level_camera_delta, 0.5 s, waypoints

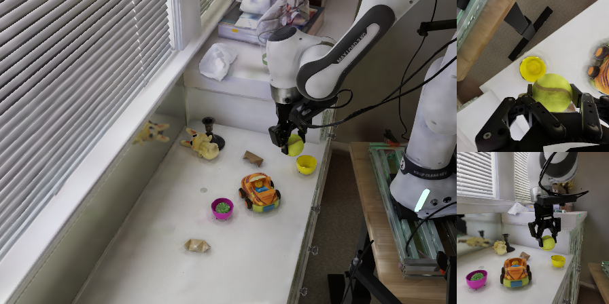R 183 862 1056, 16 99 -1, -78 12 -62, 62. Camera 959, 0 64 77, 100 0 0

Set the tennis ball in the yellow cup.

R539512498498501498461
